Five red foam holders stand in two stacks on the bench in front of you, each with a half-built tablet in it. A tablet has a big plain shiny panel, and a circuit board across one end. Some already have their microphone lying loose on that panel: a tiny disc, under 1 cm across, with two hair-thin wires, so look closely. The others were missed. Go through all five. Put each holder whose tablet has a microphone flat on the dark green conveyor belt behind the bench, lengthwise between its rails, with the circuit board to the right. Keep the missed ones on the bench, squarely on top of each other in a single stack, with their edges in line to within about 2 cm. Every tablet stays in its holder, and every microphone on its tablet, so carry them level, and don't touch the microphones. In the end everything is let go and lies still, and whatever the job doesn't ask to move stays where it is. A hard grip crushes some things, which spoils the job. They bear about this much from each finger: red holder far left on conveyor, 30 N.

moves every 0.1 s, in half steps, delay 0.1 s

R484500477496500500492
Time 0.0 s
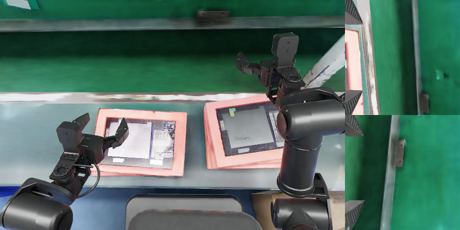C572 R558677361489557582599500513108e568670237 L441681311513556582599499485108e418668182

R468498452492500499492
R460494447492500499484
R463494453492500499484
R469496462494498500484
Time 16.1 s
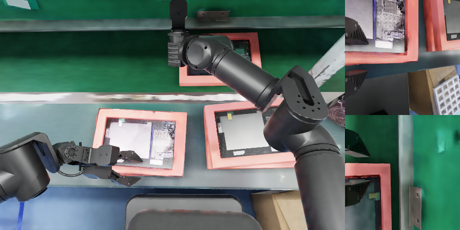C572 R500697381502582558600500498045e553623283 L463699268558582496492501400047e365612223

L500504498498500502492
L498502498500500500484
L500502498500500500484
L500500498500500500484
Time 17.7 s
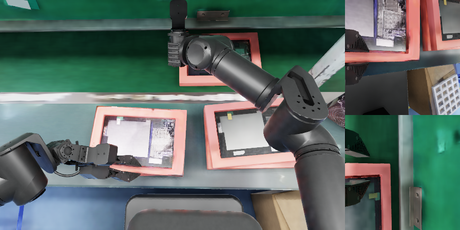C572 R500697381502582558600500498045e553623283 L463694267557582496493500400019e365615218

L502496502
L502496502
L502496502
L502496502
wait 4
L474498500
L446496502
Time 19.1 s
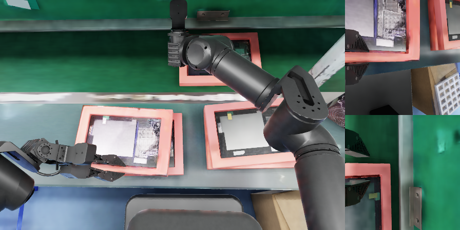C572 R500697381502582558600500498045e553623283 L447692268557582495492500400019e368623201

L422502506500496500490
L422502506
L422504504500494502490
L424504505
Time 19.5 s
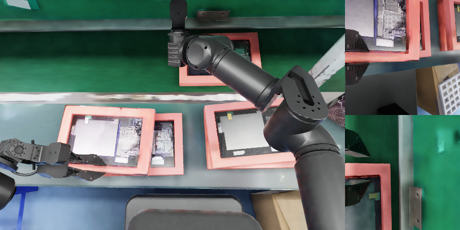C572 R500697381502582558600500498045e553623283 L432691268557582497493500400019e370625193

L424504503
L422504504
L422506504
L424506503498494500490
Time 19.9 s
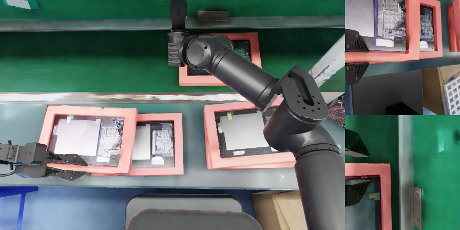C572 R500697381502582558600500498045e553623283 L417692269557582497494500400019e371625190

L424506505
L424506505
L424504505
L424504505
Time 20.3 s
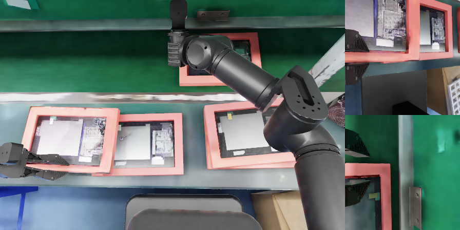C572 R500697381502582558600500498045e553623283 L402693269557582497495500400019e370625191

L422506506500496500490
L424506503
L428518503
L430530503e483478541
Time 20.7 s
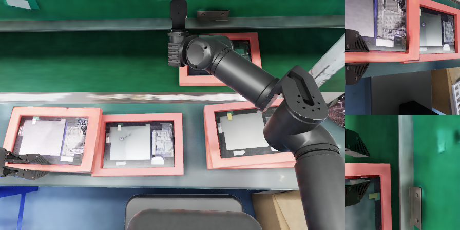C572 R500697381502582558600500498045e553623283 L387694270557582498496501400019e369624196

L442530500498496500490e485476539
L464538497
L484546495
L494536498
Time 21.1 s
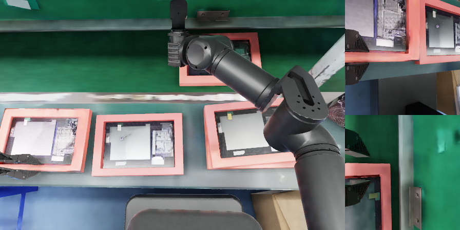C572 R500697381502582558600500498045e553623283 L380701270557582499497501400019e367622202

L496524498
L498516500
L498512500
L498506502500498498518
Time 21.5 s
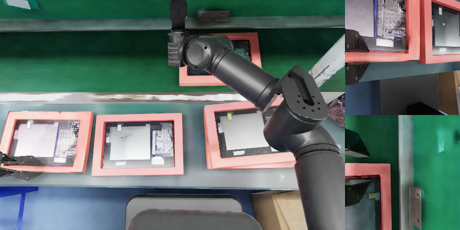C572 R500697381502582558600500498045e553623283 L380705270557582498497500400019e367622205

L500502502500498498518
L498504500498498500515
L498504496498500502506
L498500496
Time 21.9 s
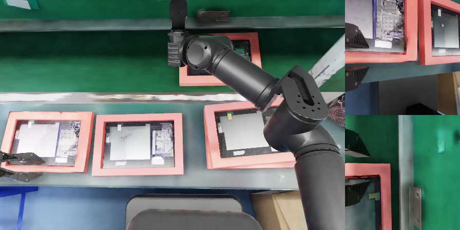C572 R500697381502582558600500498045e553623283 L380705270558582499497501400035e367622205

L498494496
L498474496
L498456496
L500452498
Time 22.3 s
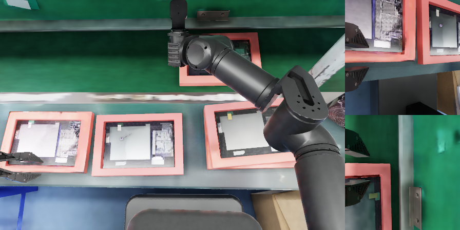C572 R500697381502582558600500498045e553623283 L380699270557582499497500400035e367622203

L500456498
L498476498
L498494500e498490500
L500502496e498490502
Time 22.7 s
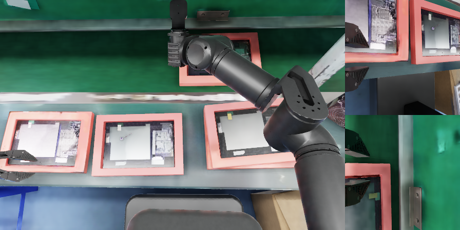C572 R500697381502582558600500498045e553623283 L380694270558582499498501400035e367621200

L498502496
hold
hold
hold
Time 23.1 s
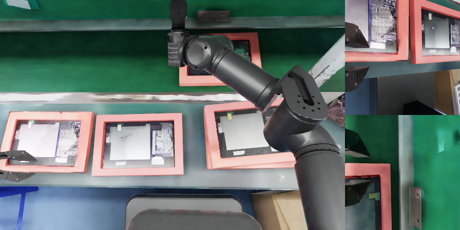C572 R500697381502582558600500498045e554623283 L380694270557582499497500400035e367620199

R520488499 L530500500498498498515
R542474499 L560498502498498498515
R536478503 L546496499500500498511
R534474504 L546494499502500498505
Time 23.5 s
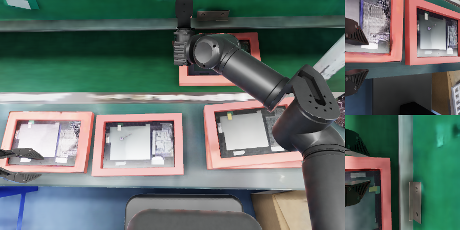C572 R506694381502582558600499497045e560622283 L387693270558581499498500400048e368621197

R540470499 L560494500
R558462504 L574492499
R538472503 L552494500
R538476501 L552496500500500498500
